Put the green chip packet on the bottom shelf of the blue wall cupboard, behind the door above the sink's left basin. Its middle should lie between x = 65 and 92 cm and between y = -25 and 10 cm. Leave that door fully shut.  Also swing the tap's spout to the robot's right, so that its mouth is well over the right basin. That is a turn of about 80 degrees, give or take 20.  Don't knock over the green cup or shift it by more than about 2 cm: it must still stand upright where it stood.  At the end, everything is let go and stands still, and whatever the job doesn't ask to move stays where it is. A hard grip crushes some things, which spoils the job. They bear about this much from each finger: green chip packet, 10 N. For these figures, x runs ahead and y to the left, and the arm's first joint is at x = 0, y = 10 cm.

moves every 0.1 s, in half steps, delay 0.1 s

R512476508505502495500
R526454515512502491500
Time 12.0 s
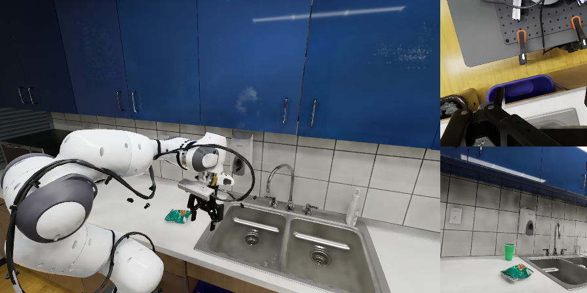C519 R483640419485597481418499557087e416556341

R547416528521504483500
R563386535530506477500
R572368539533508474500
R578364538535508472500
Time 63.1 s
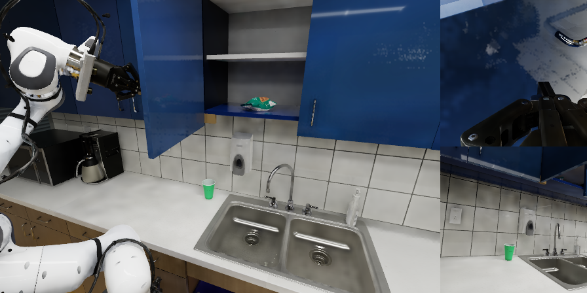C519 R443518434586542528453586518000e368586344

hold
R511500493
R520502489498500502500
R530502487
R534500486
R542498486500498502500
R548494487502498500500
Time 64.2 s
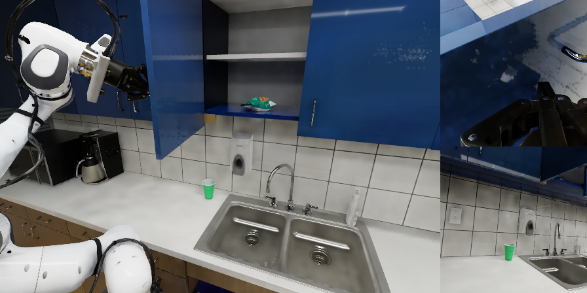C519 R455519429584546530447582523000e371584342

R586492489506496501500
R585492493506496501500
R585492497506496501500
R592490498508496500500
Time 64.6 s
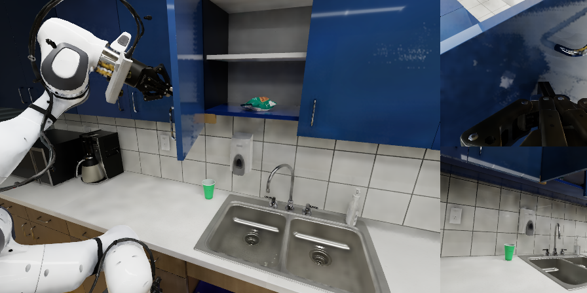C519 R468519427582547533444578527000e374581341

R572490500506498499500
R575490504506498499500
R579490507506498499500e531470499
R590488508508496500500e535464502
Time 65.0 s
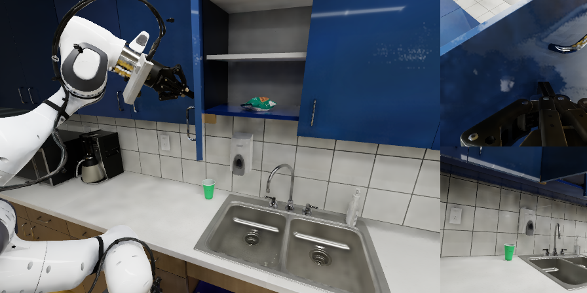C519 R481519427580548535441575531000e378577341

R571488506506496499500
R576490511506498501500
R580488517509498502500
R589486521509498502500
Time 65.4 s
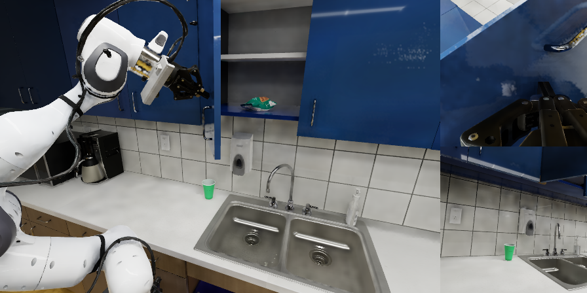C519 R491520428578549538439572533000e381573341

R569486517508498500500
R573484522509498502500
R574482528511498504500
R581478533513498505500
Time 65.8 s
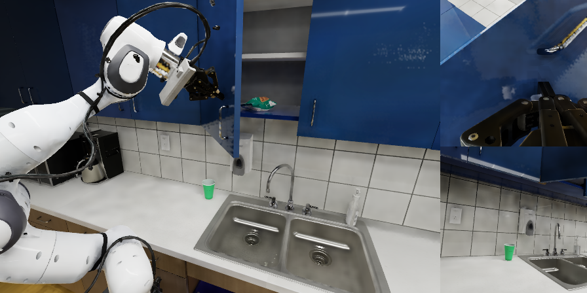C519 R503521430577550539437569535000e386568343

R563476527511498504500
R569476534512498506500
R572474539513498505500
R580472545514498507500
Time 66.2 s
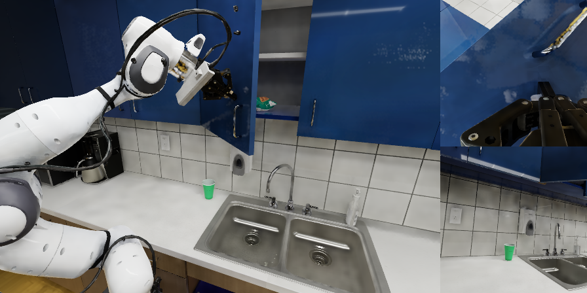C519 R513521434575552541434565538000e392563346

R564472537511498504500
R567472542511498504500
R568472548513498505500
R576472553515500505500
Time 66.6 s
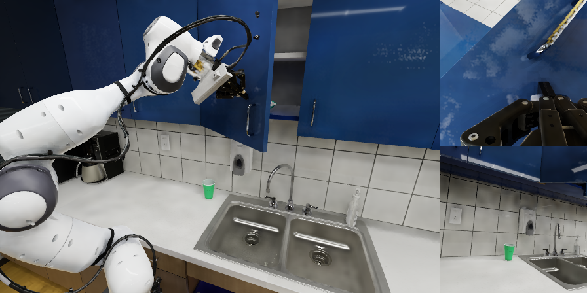C519 R523522440573553544431560541000e399558351

R561472542513500503500
R562472547511500504500
R565470553512498506500
R571468560513498505500
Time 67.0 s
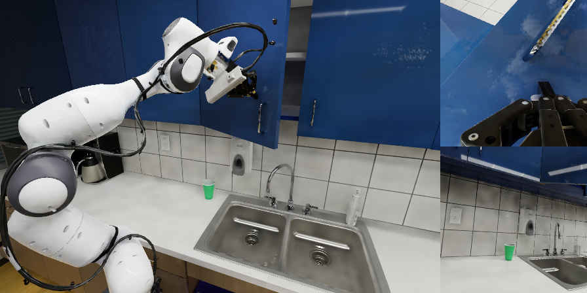C519 R533522448570554546429555544000e408553357

R558468548513498503500
R560468556513500503500
R561468560513500505500
R565468569513500505500
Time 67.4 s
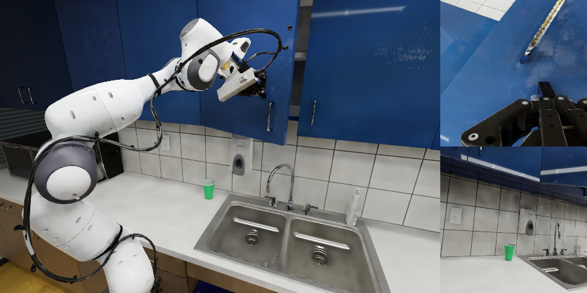C519 R541522456568555548427550546000e416550362

R551468554511500504500
R553468562511500504500
R554466568513500505500
R553466572513500505500
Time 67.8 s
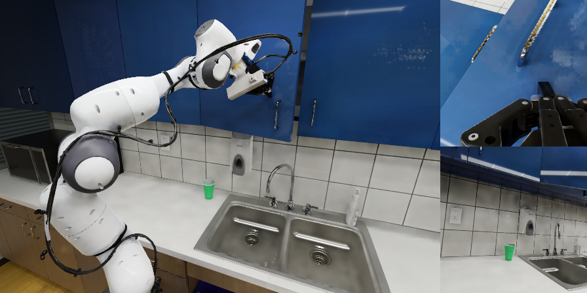C519 R548522463566556550425546548000e424549368

R544468560511498504500
R540468557509498504500
R531468548509500504500
R526468541507500503500
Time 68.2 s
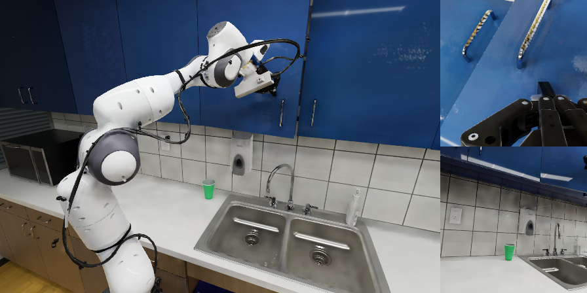C519 R554522473564556552423541549000e432548374

R521472536507500503500
R517472529507500503500
R513474522
R510474516
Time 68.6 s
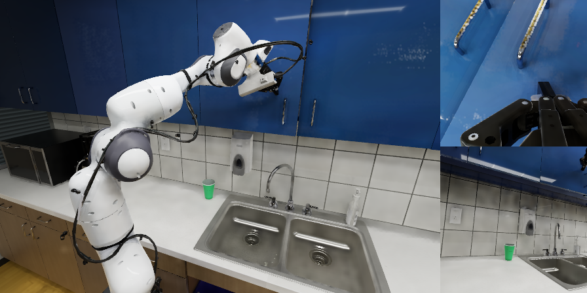C519 R557522479563556553423539551000e437549379

R509474514505500503500
R509476512
R509476514
R506476509
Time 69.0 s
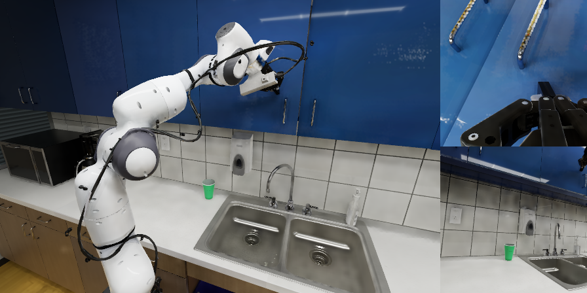C519 R559521481563557554423537551000e440549381

R503478505
R502478500
R500478498
R500478498
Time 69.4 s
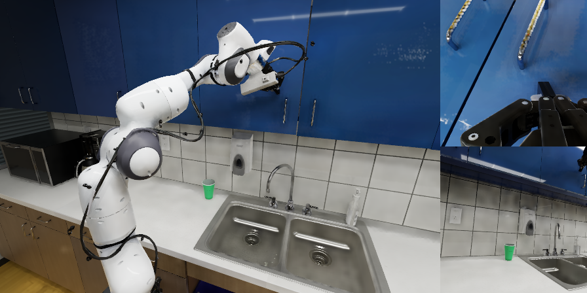C519 R559521483562557554422537551000e441549382

R500478498
R502480498
R502488498
R502494498
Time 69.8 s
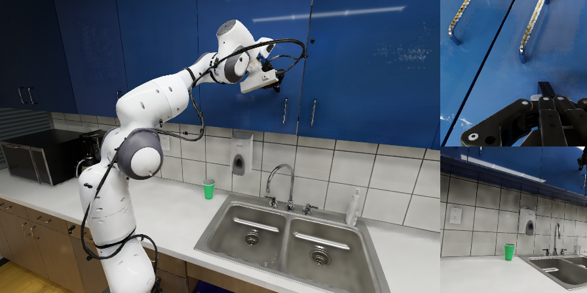C519 R559519483562556555422536552000e442550383

R503500497
hold
hold
hold
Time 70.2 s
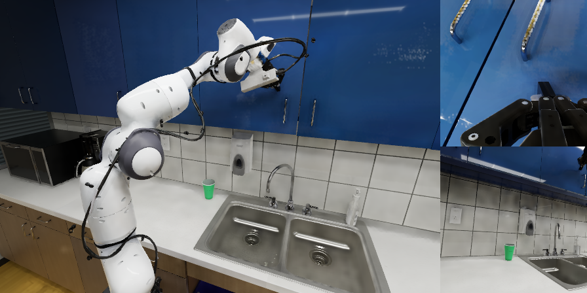C519 R560518482562556555422536552000e442550383

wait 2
R487510480
R476518465500498502500
R464544451503498503500
R456564440503498503500
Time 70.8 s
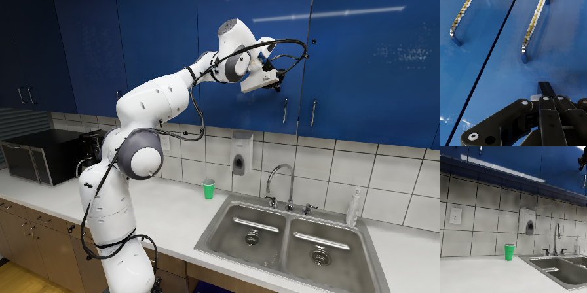C519 R559519482562556555422535552000e441549382

R452582433503498503500
R453596439505496505500
R457606446506496507500
R461612454508496506500
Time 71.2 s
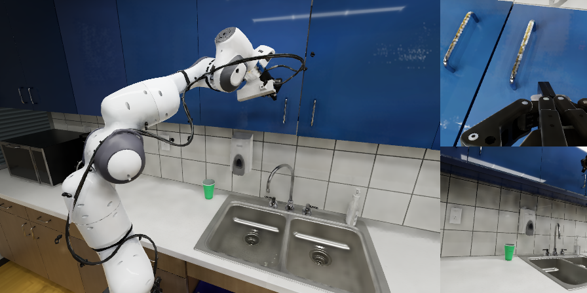C519 R555528476558558557420530551000e433548375

R469586464505498503500
R471586472507498503500
R470588478507496505500
R471600482508496506500
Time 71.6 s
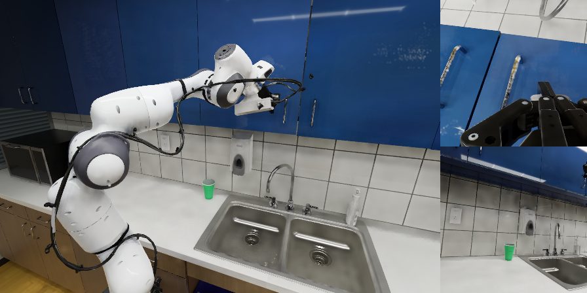C519 R552541473556559559418526552000e427548370

R477578481507496505500
R478580484507496505540
R478582486507496505540
R477594489508496506540
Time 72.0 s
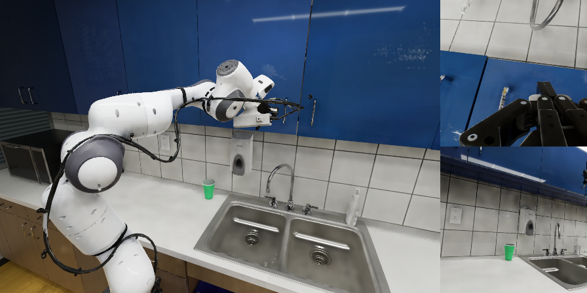C519 R551554473551560561416520551012e424549367

R479574488507498505535
R481576490507498505526
R480582492507496505516
R480594492508496506506
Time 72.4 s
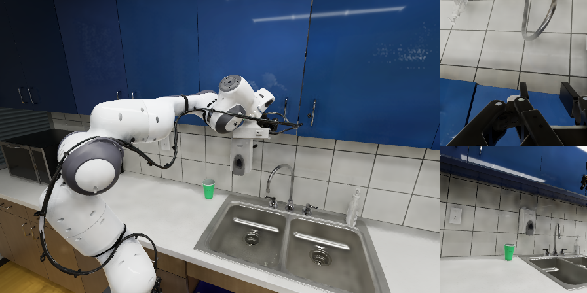C519 R550565473548561563415514551048e424549366

R482574492507496503500
R482576494505498503500
R483578496505496505500
R484590500508496506500
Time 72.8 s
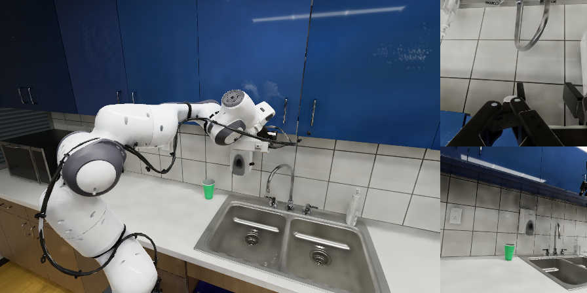C519 R549577474544562565414509550047e424549365

R487570497505498503500
R492576502505498503500
R494582508505498503500
R496594511505496505500
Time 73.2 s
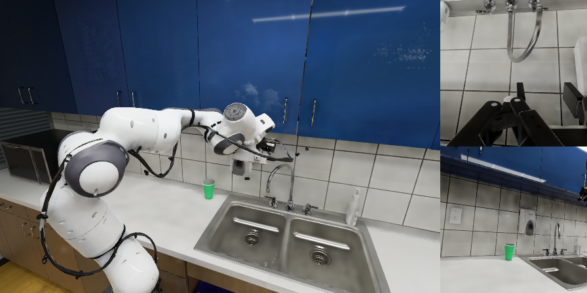C519 R548587476541562567413504549047e426549365

R499576506
R502578510
R501580514500498500500
R501592520500498502500
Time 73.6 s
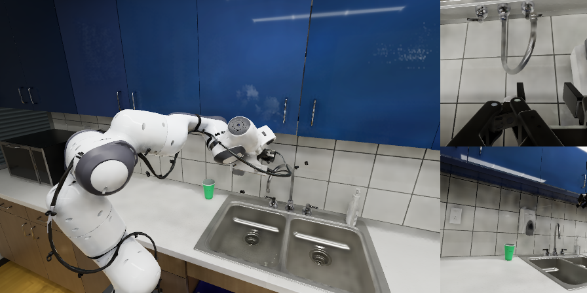C519 R548598478538562569412501548047e430549367

R501572514
R508572519
R512574524500500498500
R513584532498498498500
